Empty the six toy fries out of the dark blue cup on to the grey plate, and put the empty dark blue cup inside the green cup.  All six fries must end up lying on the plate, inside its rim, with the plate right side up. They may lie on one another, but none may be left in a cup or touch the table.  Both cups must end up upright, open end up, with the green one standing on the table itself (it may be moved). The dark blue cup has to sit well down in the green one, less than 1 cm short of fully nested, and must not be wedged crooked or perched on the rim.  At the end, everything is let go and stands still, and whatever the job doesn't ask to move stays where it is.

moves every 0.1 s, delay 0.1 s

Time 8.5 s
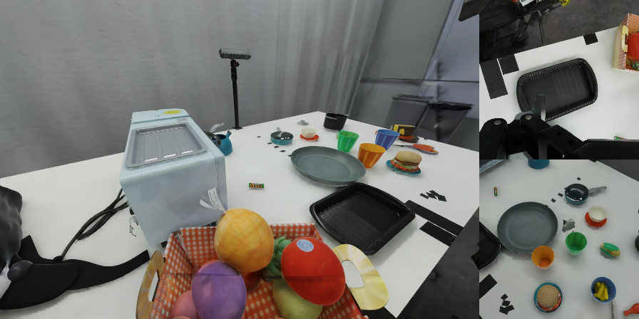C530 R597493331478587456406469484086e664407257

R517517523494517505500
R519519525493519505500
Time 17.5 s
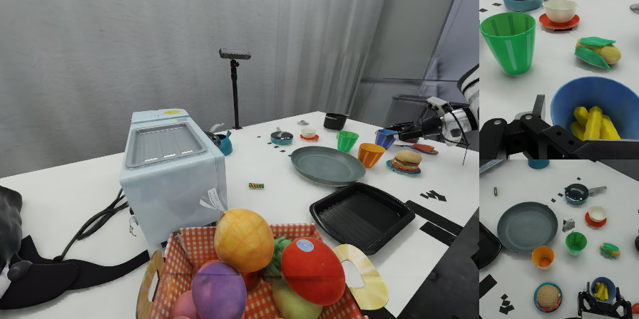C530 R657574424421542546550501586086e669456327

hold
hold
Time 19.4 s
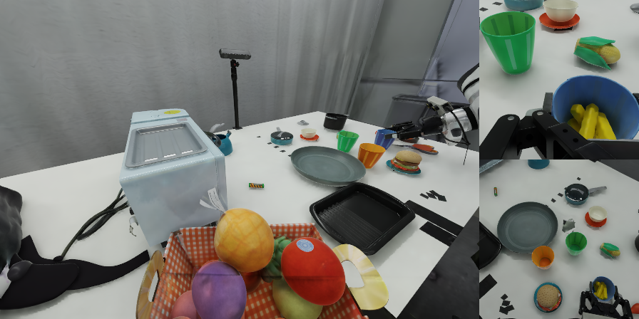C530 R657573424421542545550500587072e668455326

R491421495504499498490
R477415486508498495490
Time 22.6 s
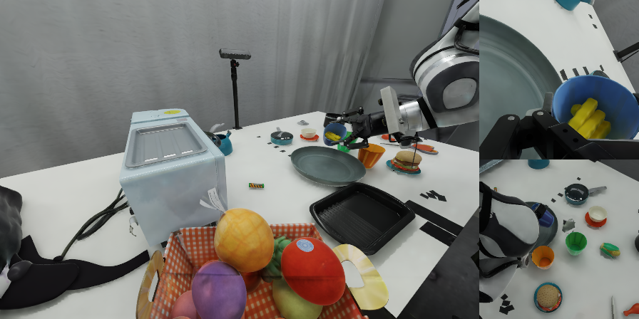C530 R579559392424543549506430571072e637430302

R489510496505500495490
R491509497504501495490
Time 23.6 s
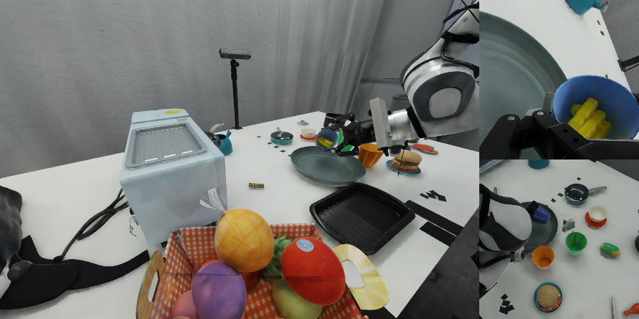C530 R572564389424542550501424565072e633433303

R502501500501502497490
R502501500500502497490
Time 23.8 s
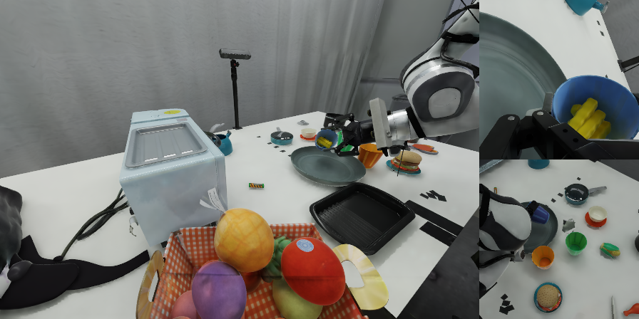C530 R572564389425542550501424565072e632433303

R502501499
hold
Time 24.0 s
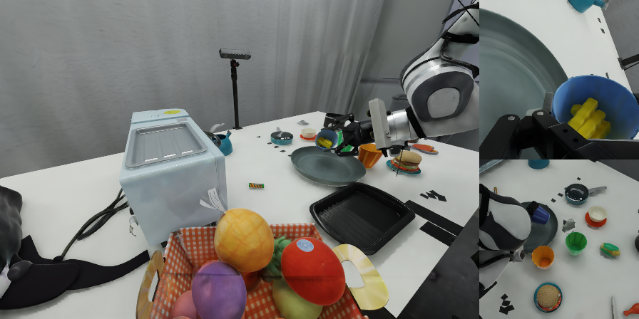C530 R573564389426543551500424565072e632433303

R501498500
R502497500
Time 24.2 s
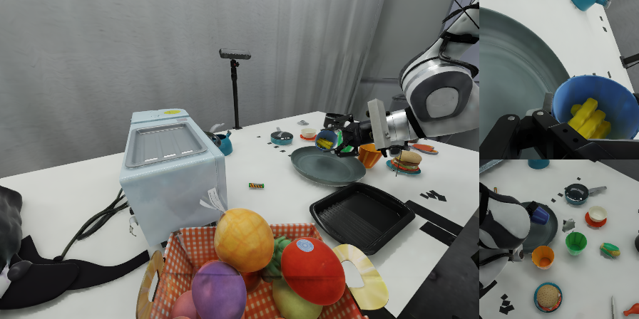C530 R572565389426544551500424565072e632433303

R502497500
R502497500
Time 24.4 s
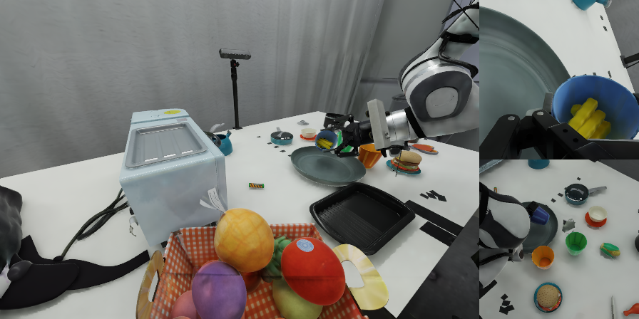C530 R572565389427545551499424565072e632433303

R502497500
R501497500
R501498499
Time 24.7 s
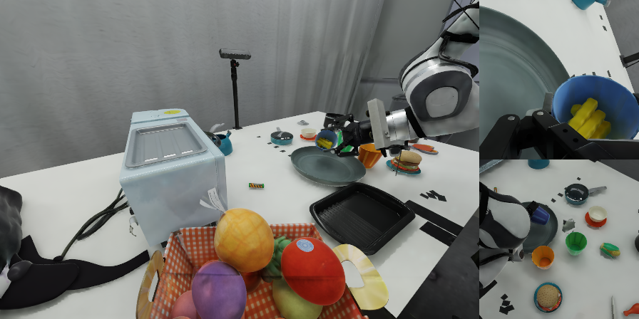C530 R573564390427544551500424565072e632433303

R501499498
R500500498
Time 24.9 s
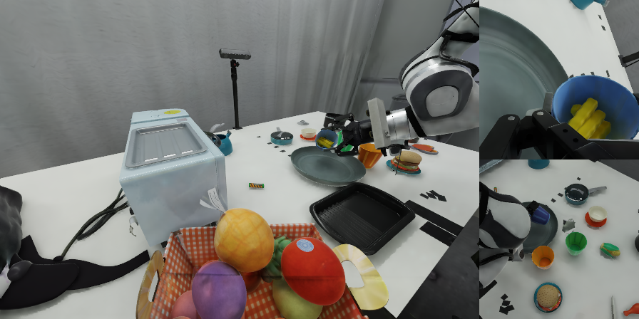C530 R573564390427544552500424565072e633433303

R500500498
R501500498
R501500498
R501500498
hold
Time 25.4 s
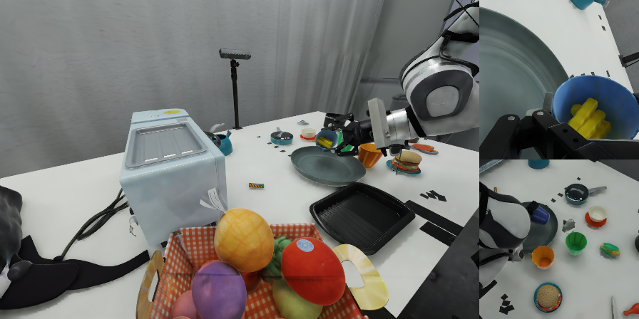C530 R573564390427544551500424565072e633433303

hold
hold
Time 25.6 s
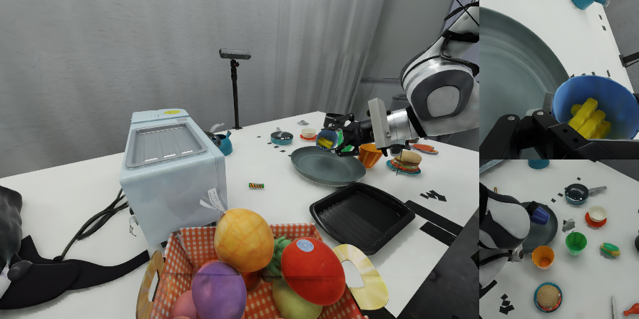C530 R573564389427544551500424565072e633433303

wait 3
R500500500512493492490
R500500500524486484490
R500500500533480478490
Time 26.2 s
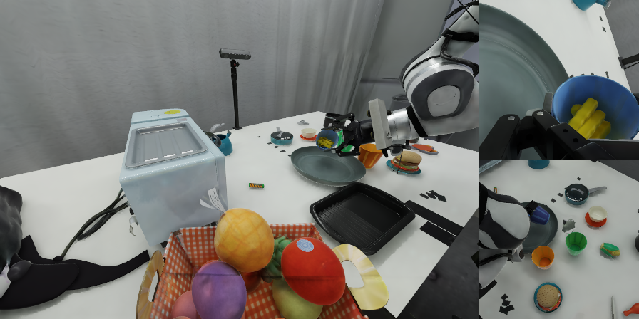C530 R573564389427544551495421561072e633433302

R499500500537478475490
R497500499538477474490
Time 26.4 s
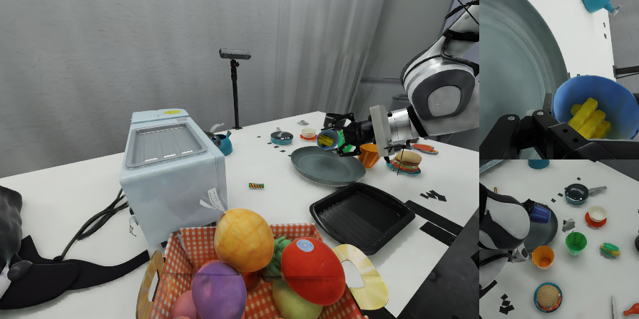C530 R574564390427545552479413546072e632433302

R496500499539477474490
R496500500538477475490
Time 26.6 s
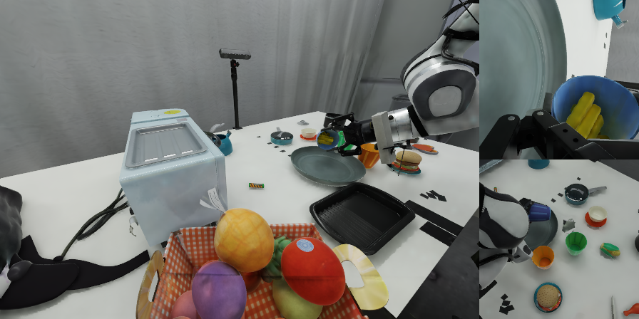C530 R574564389427545551463411526072e631433301

R497501501537478476490
R498501502535480477490
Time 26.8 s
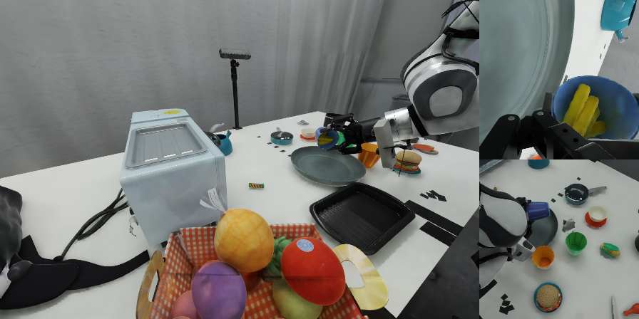C530 R573564389427545551450414504072e629432300

R498502502534480478490
R498503502532481479490
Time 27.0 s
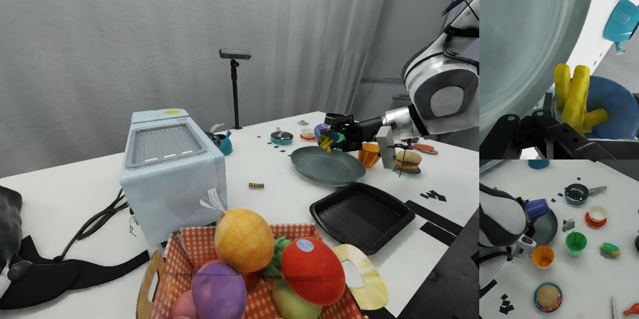C530 R573563389427545551441421484072e628432299

R498504502532481479490
R497505503530483481490
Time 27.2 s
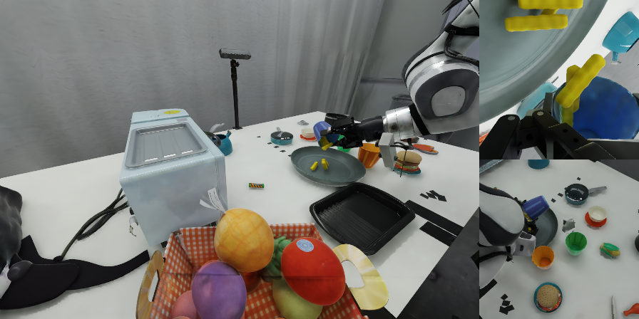C530 R574563389427545551435432466072e627432298

R497505503528484482490
R497506503519489488490
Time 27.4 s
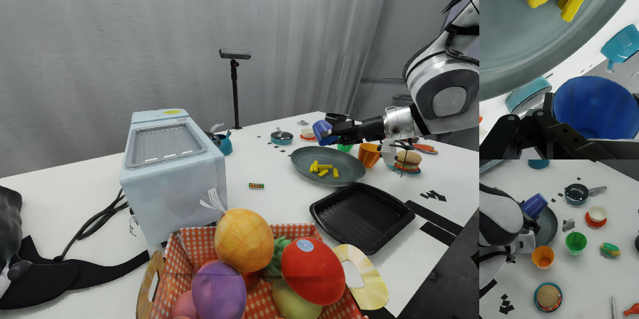C530 R574563388426545551433444451072e625432297

R497505504512493493490
R497505504507497496490
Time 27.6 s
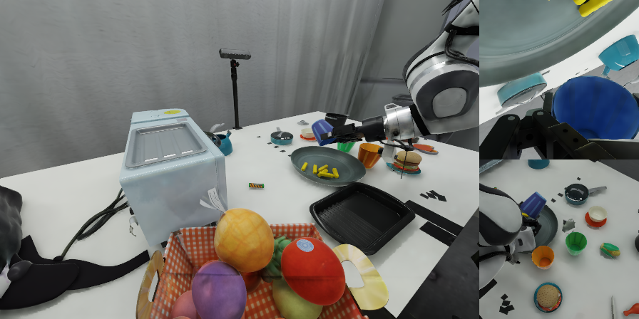C530 R573563388426545551432453443072e625433296

R498504505504498498490
R498504504503499499490
